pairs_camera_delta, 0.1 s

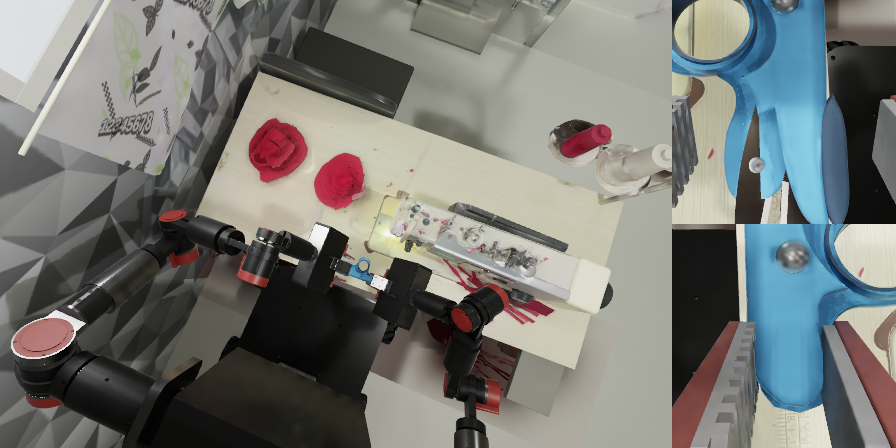R 95 143 872, -46 -8 88, 39 -91 12, 17. L 23 112 866, 49 30 82, -38 92 -11, 49. Camera 1044, 0 -13 -99

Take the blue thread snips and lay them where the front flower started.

R: rotation rx=+0.0 ry=+0.0 rz=+0.0 grip=-17 | L: position x=+0 y=+3 z=+5 rotation rx=-0.3 ry=+0.0 rz=-0.3 grip=-1
